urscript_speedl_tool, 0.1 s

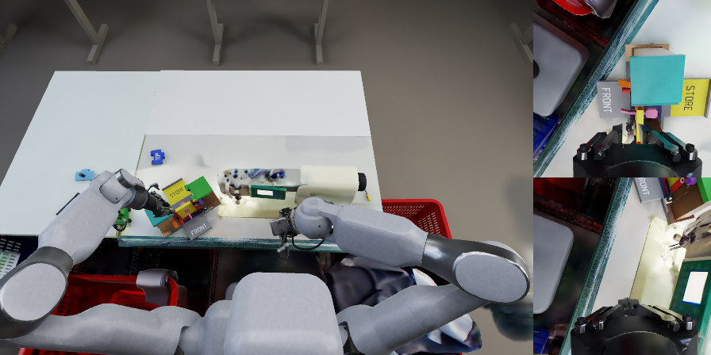R 28 963 285, -25 94 23, -28 -30 91, 0. L -366 981 346, 22 96 14, -54 1 84, 21. Camera 1171, -2 90 44, 100 2 0

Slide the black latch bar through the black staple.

speedl(in_tool([0.000, 0.000, 0.000, 0.00, 0.00, 0.00]), a=5) # right
rq_move(255) # right
speedl(in_tool([0.230, 0.090, -0.079, -0.16, 0.05, -0.32]), a=5) # left
rq_move(191) # left
